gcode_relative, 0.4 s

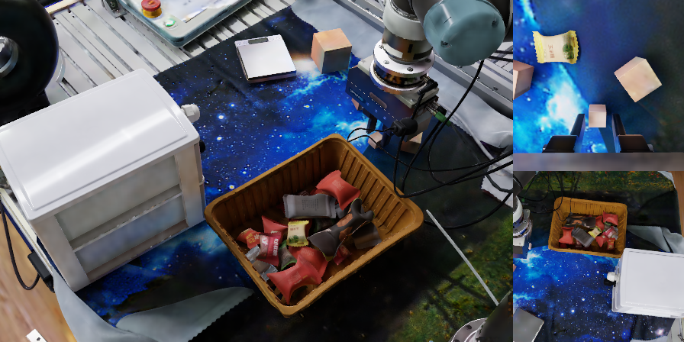R 447 -164 27, 0 -1 -100, -99 10 0, 30. Camera 123 411 724, 46 -40 -79, -65 -76 1

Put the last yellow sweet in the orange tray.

G91 G1 X13.1 Y-27.5 Z32.1 A0.2 B0.2 C28.4 S41.5
